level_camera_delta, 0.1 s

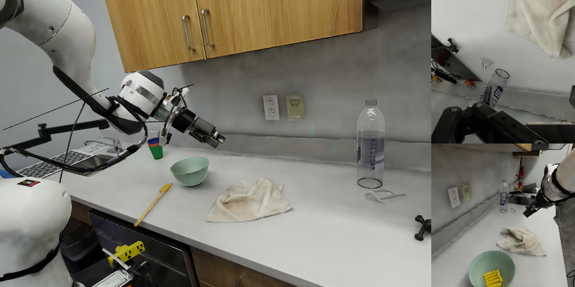R -32 271 782, 73 68 -8, -31 43 85, 88. Camera 506, -6 32 94, 98 17 0

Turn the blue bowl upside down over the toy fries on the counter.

R461520593514479485500
